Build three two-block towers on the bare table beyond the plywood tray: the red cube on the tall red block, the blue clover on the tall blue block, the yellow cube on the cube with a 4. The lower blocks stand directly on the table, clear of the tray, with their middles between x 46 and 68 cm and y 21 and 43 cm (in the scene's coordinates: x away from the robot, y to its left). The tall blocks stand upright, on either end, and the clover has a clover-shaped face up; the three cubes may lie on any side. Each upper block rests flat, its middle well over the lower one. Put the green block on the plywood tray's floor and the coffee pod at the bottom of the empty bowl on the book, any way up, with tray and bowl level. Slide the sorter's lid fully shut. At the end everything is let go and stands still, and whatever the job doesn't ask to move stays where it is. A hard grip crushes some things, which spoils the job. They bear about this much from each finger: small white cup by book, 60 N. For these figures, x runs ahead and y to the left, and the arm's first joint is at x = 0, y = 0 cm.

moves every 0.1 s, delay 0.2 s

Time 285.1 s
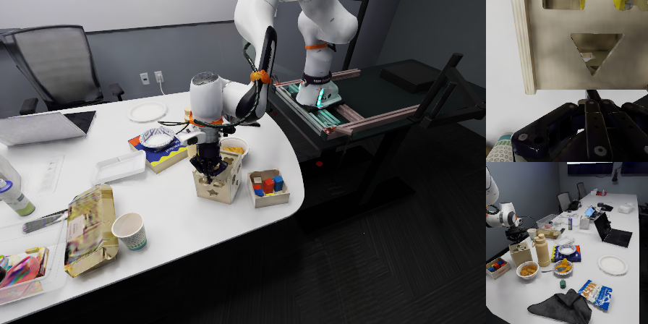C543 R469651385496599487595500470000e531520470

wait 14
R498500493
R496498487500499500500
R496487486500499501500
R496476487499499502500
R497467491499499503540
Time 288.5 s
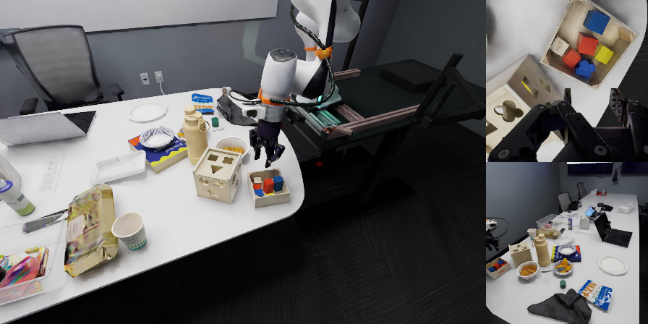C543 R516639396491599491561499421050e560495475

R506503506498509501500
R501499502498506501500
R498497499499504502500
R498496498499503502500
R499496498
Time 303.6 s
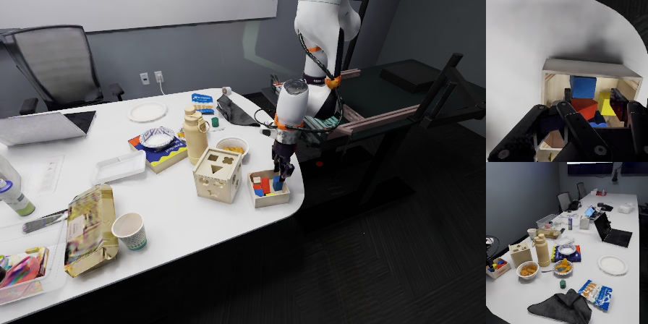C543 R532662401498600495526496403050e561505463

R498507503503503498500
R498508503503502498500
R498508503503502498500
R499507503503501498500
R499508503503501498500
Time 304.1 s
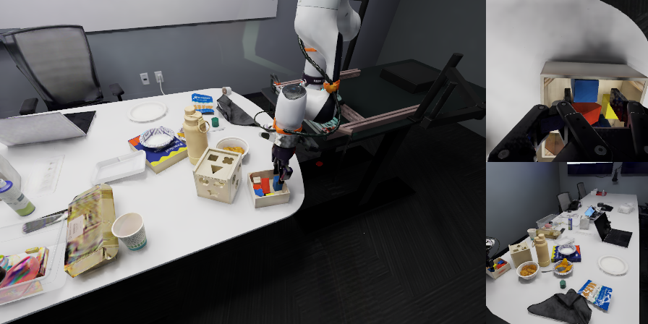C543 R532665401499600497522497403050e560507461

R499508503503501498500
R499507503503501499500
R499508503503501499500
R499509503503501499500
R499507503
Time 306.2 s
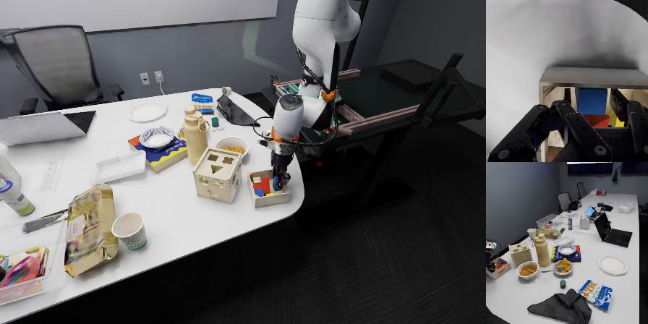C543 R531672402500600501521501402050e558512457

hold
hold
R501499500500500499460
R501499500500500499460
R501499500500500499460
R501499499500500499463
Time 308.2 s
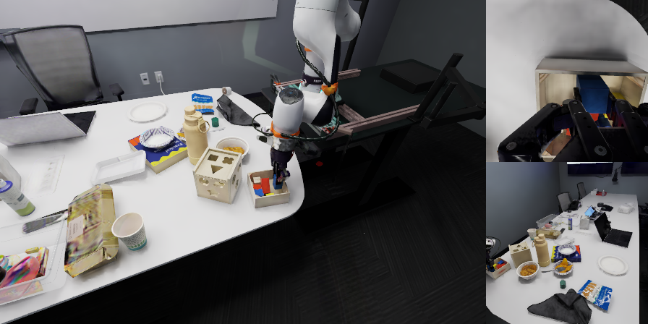C543 R530665399500600498521498402030e559507461

R491456495498493501490
R479451481499487500490
R469448469500482500490
R456448458501478500490
R446450452501476501490
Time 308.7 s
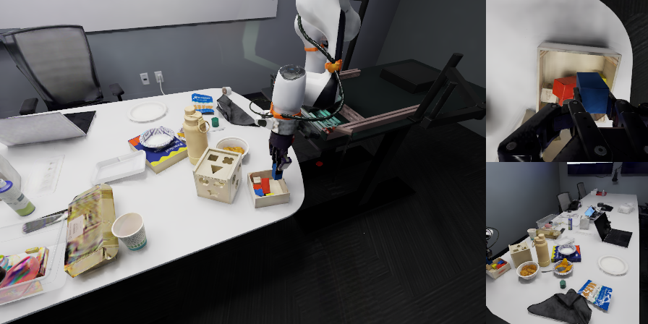C543 R527648396499600495529496404030e561499470

R437463451501475500490
R430475451501474500490
R422496454502474500490
R417513455502474500490
R417537461502474499490
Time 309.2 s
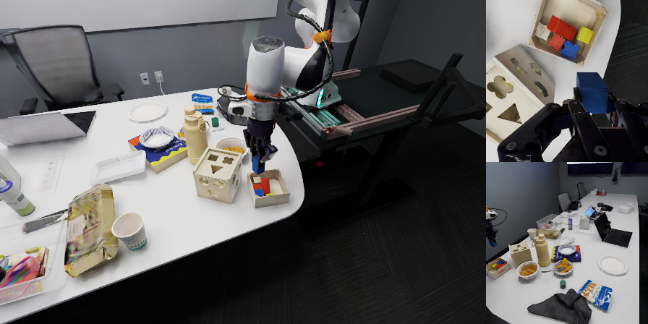C543 R506627382499600496557498418030e556499472

R419554466502474499490
R428572475501474499490
R436583482501474499490
R447584487500476499490
R454581490500477500490
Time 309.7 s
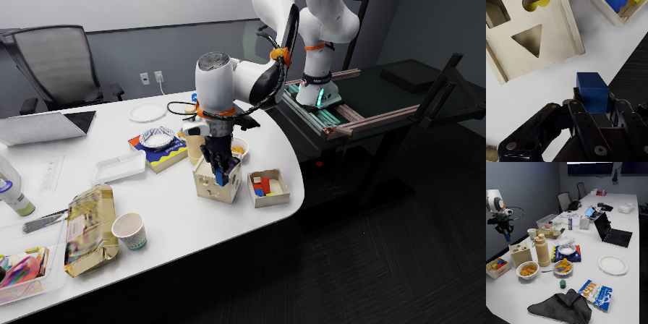C543 R478636376500600500580500440030e541517464

R462569490499480500490
R467559490499483500490
R475546489499487500490
R482538489499490500490
R488530488499493500490
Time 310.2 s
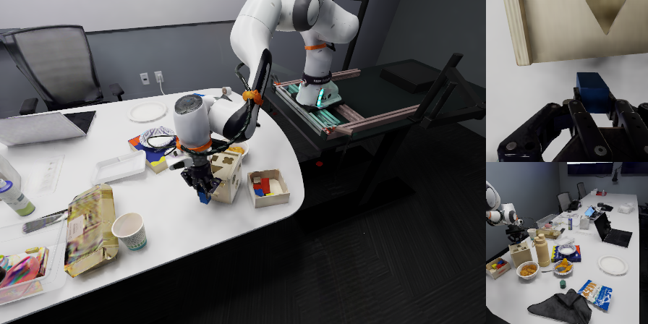C543 R464660377500600502593500463030e530539460

R492525489498496501490
R495523490498498501490
R496522492
R497521492
R497521492
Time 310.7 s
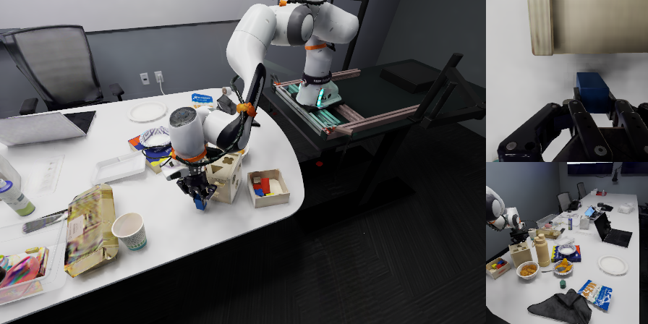C543 R460667377501600502595500468030e528549459

R498518492
R498516492
R498513492
R498512492
R499512493
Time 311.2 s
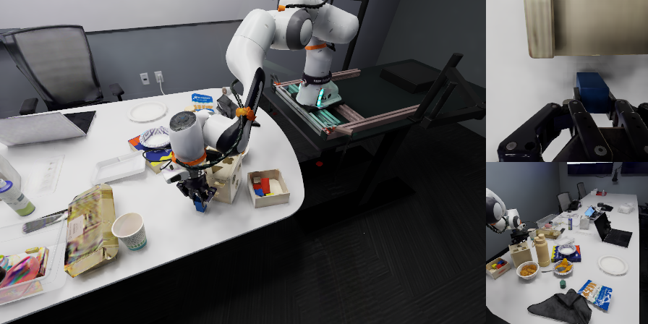C543 R460670377501600502595500468030e527552459

R499512493
R500511494
R499508495
R498504495
R498501496
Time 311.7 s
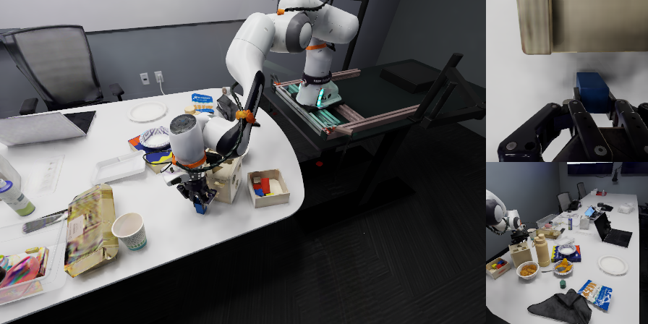C543 R460672376501600501595500469030e527554459

R499501498
hold
hold
hold
hold
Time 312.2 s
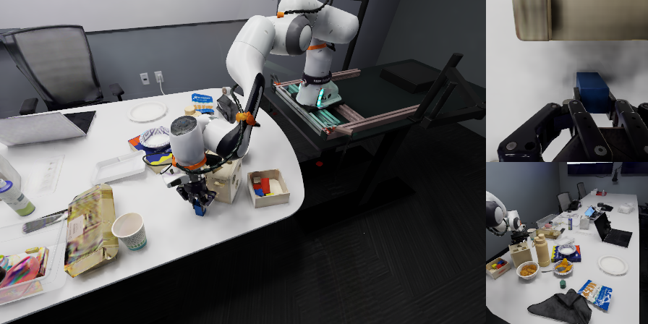C543 R459673374500600500595500469030e527555458

R501501502501500500520
R501501502501500500520
R501501502501500500520
R500500502501500500513
R499498501
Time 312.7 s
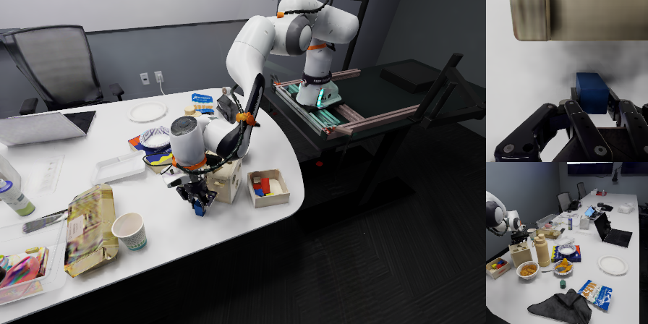C543 R459673374500600500595500469041e527556458

R499496500
R499496500
R499496500
R500497500
R500498501
R501498501
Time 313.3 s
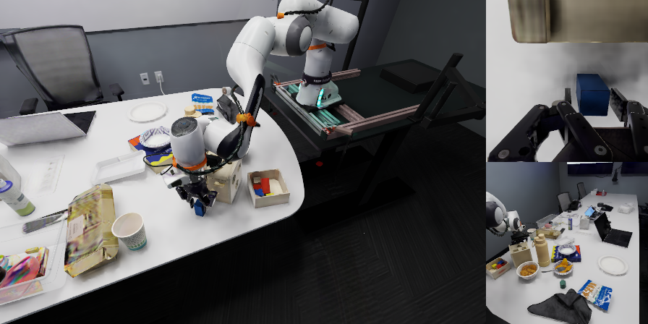C543 R459674374500600501595501469050e528555458

R501499501
R501490501
R501481501
R502468502500499500500
R504459503
R518455504501497500500
R532453505501494499500
R554449504502491499500
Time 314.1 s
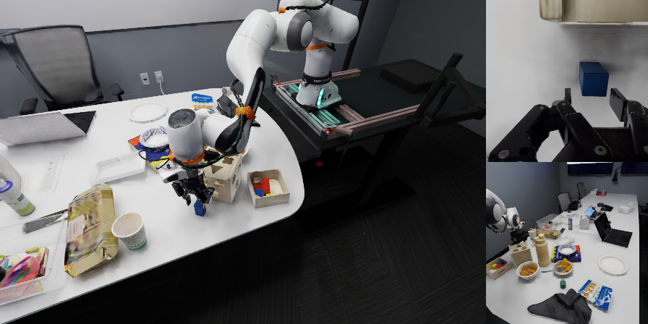C543 R457665372498600499595502470050e528550458

R570444504501489499500
R584446510501487500500
R592450518500486500500
R596466535500486500500
R598481548500486501500
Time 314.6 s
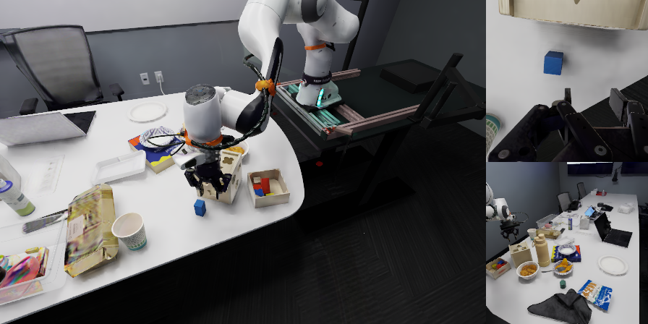C543 R474647368498600499598502481050e535531460

R590504562499487501500
R584520570499487501500
R568532571499488501500
R555537567499489501500
R541534556498491501500
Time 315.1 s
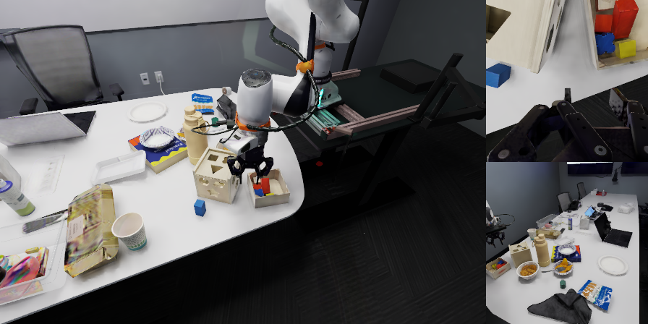C543 R505645380497600499600503498050e545510466

R530529546498492501500
R521519533498494501500
R516512523498496501500
R512504513498497500500
R510500507
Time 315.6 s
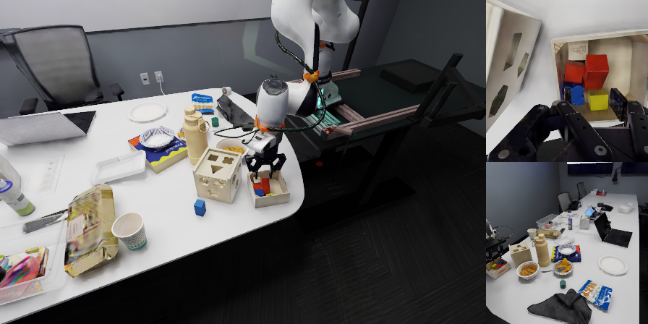C543 R517659398497600499600503508050e547507469

R508498504
R507497503
R507497503
R507497503
R505497503
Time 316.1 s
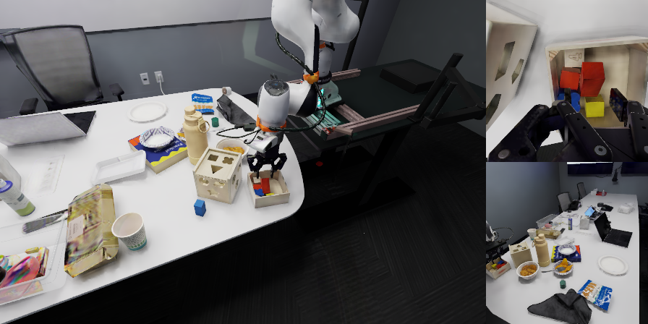C543 R518660399497600498600503509050e547507469

R503497502
R502498500
hold
hold
hold
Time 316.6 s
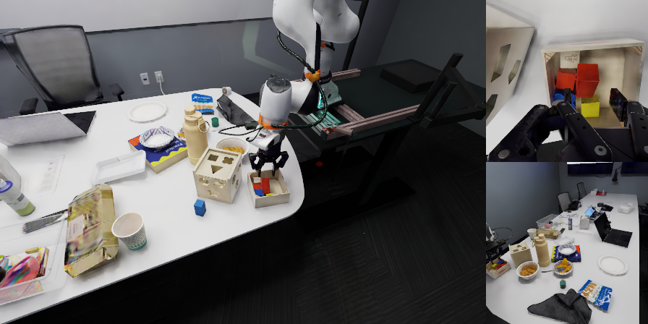C543 R520659400497600497599503510050e547506469

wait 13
R500504499
R499507499
R499508499
R498509498
R498510497500500500500
R497509497
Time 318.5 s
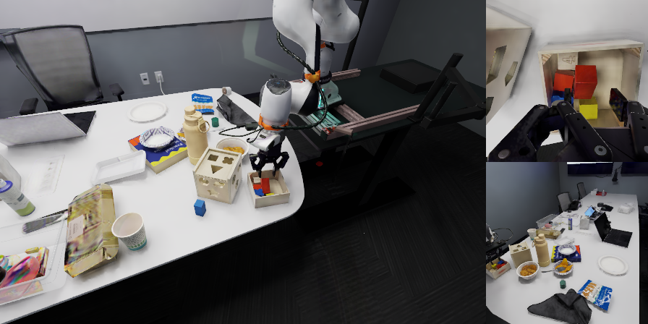C543 R520660401498600498599503510050e547506469

R497510497
R496510497500500500500
R496510497
R495510497
R495511497500500500500
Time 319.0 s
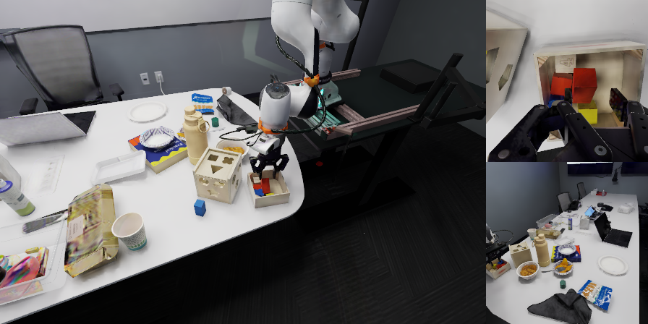C543 R521664401499600499599501510050e546508468

R495510497
R495510497
R496510497500500500500
R496510497
R495510498
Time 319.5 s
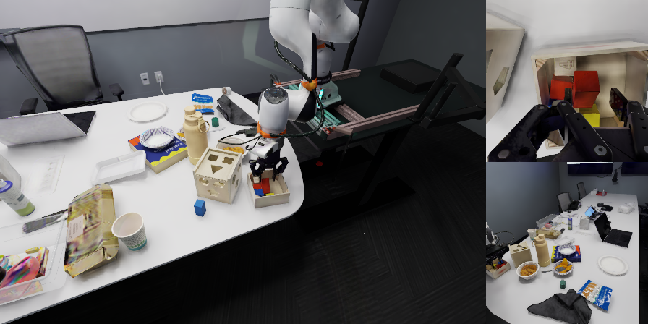C543 R521667401500600500600500510050e544511466

R495511498500499500500
R495510498
R495509497
R496509497500500501500
R496506497
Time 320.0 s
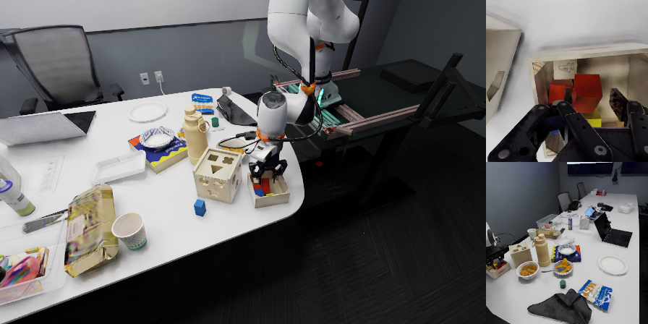C543 R521670401501600500600499510050e543513465

R496504497
R495502497
R495501498
R496501498
R497501498
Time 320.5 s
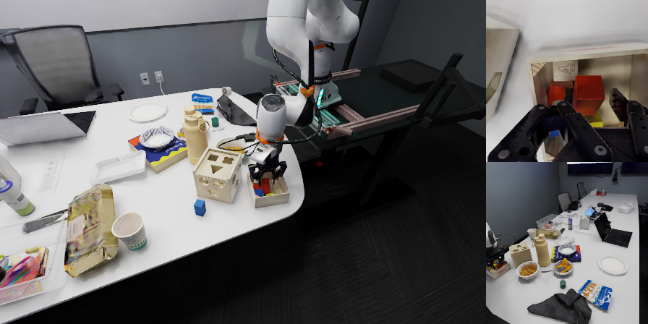C543 R521672401501600501600499510050e542515464

R498501498
hold
hold
hold
hold
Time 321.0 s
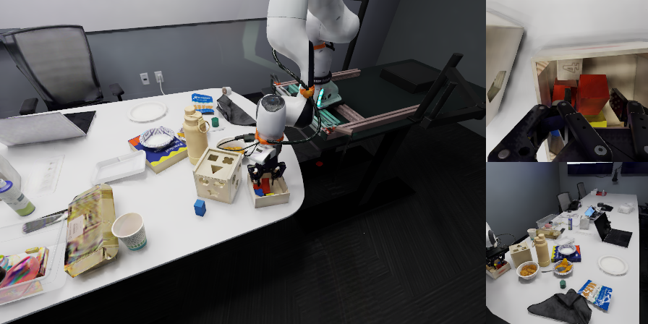C543 R520672400500600500599500510050e543515464

hold
hold
R501500500500500500460
R501500500500500500460
R501500500500500500460
R501500500500500499464
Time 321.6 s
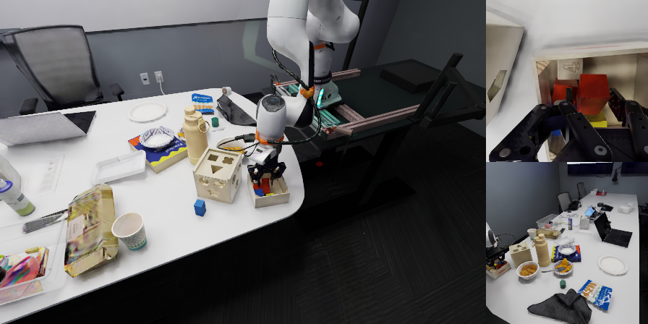C543 R520672400500600500599500510042e543515464

R501500501500500499471
R501500501500500499471
R501500501500500499471
hold
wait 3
R503493503
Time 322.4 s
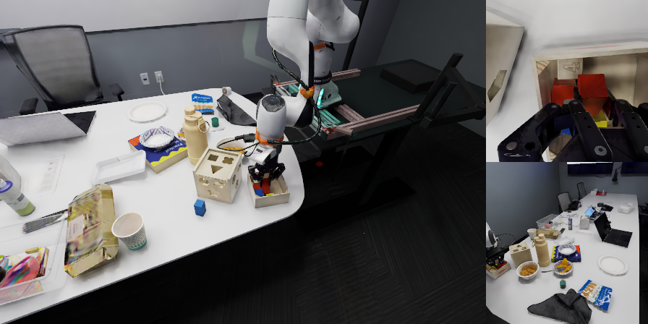C543 R520672400500600500599500510029e543515464

R506485505
R506472505499499502490
R505460506498499503490
R503450507498498505490
R503445508497498505490
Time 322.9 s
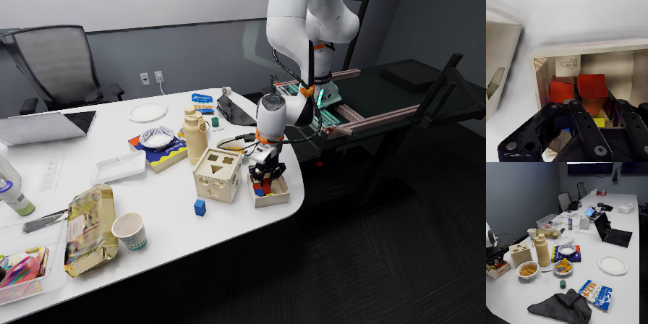C543 R520670399500600499599500510029e543514465

R497442505501494507490
R492441502505490508490
R480434493512483511490
R471428484517477514490
R457429470521473516490
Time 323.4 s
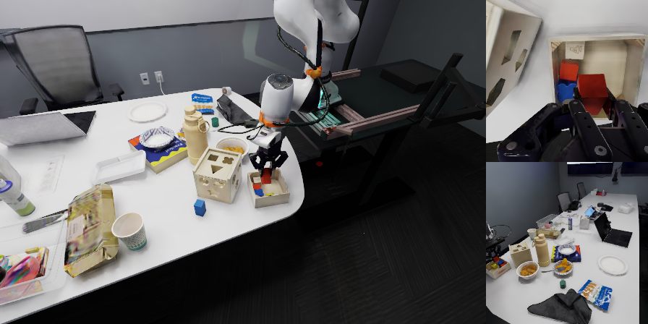C543 R518654398494600498598506516029e549504471

R448435461522471517490
R439457453523470517490
R431477447523470517490
R432511446523471516490
R434536446524471516490
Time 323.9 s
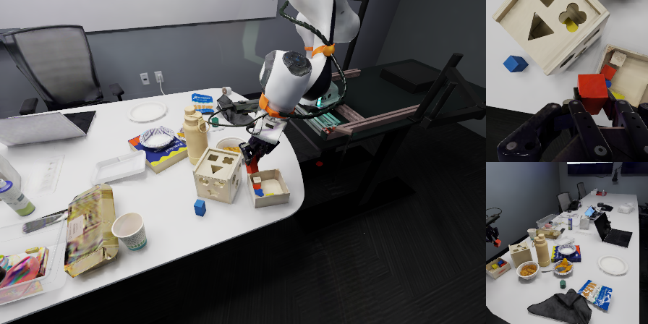C543 R502630387472595516585516551029e554502469

R445560453524471516490
R454573459524471517490
R464573465522473517490
R470567468520475516490
R474552471517478515490
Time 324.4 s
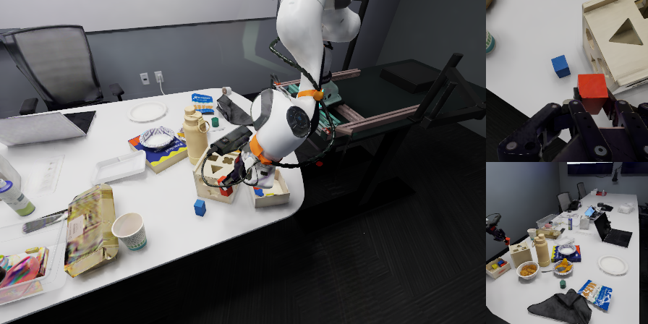C543 R482646374448582525557511581029e550525452

R477539473514481513490
R481523477511486511490
R485512480508490509490
R489501484505494507490
R492494487504496505490
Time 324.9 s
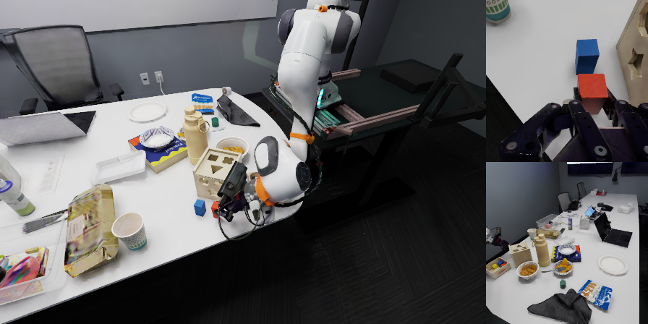C543 R475668369433570524535501594029e551549443

R494490490503498504490
R495489492502498504490
R497489493502499503490
R497491494502499503490
R499492495502499503490
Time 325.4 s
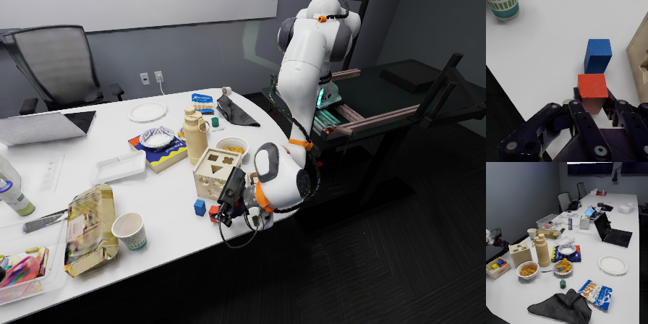C543 R473669366430568523531500595029e552554442

R500496496
hold
hold
R499501502
R499501502
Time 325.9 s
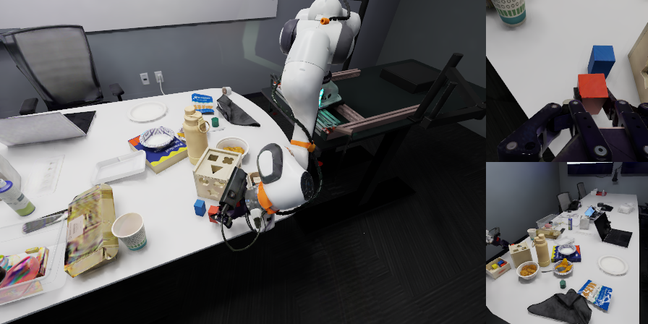C543 R473667365428565523530499595029e553555441

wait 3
R501503501
R501506501
R501507501
R500509501
R500510500
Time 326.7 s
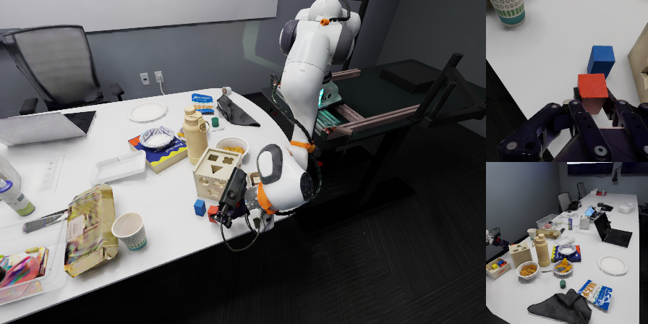C543 R473667365428565524530499595029e554556441

R500509499
R500509499
R499510499
R499509498
R499509498
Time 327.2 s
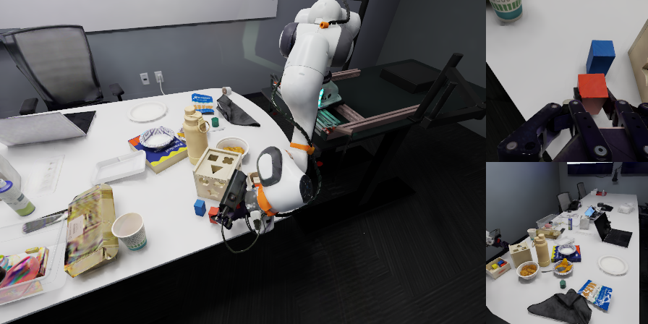C543 R473670366428565524530498595029e554558441

R499509498
R499507499
R499505499
R499503498
R499502498
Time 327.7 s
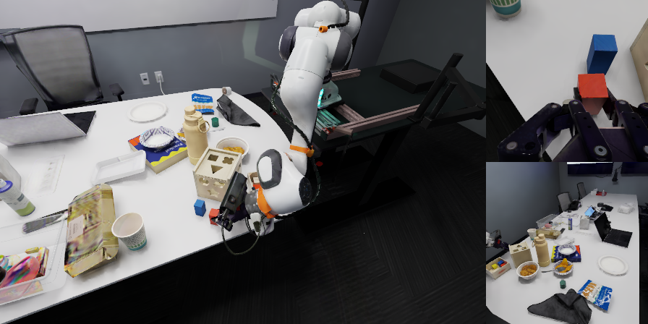C543 R473672366428565524530498595029e553560441

R499502498
R499502499
R500502499
R500502499
R500502499
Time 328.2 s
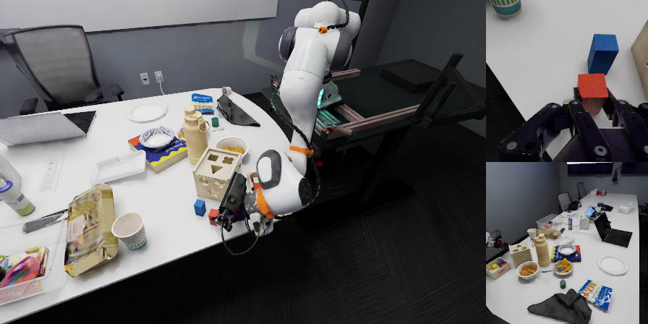C543 R473673366428565524530498595029e553560441

R501502499
R501502499
R501502500
R501502500
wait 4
R501502500499500499531
R501502500499500499531
R501502500500500499531
R500499502500500500523
R500496502501500500514
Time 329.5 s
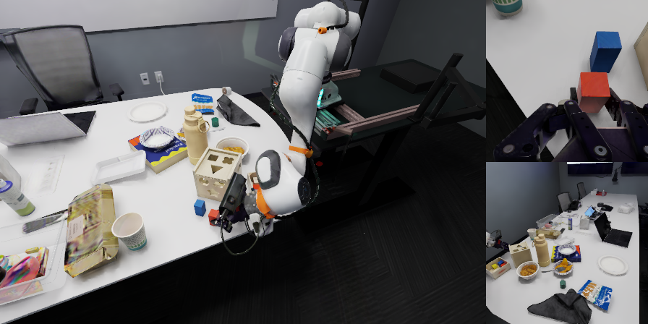C543 R473674365428566523530500595042e553561441

R500495501
R500495501
R500495501
R500495501
R500495501
R500496502
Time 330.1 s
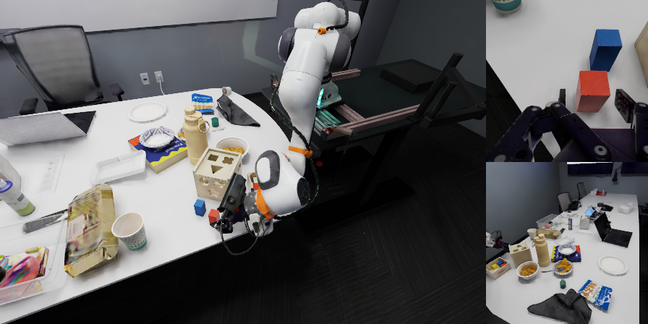C543 R473674365429566523530500595061e553561441

R500498502
R501499503
R507494502
R512489500
R515479498
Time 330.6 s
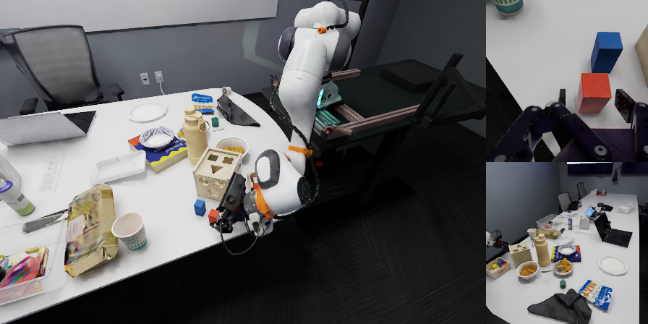C543 R473673365428566523530500595061e553560441

R515469498500501501500
R512462500
R509458503
R510462508495511501483
R512466512491520500483
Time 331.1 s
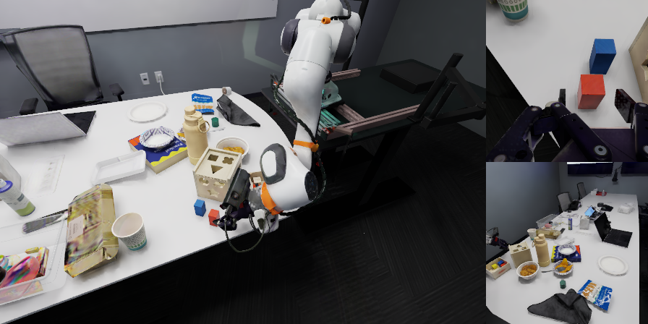C543 R476665363428566523530500595061e554554441

R516471515486529500486
R518475515484533501500
R519477515483535501500
R519479515483536502500
R519480514483537502500
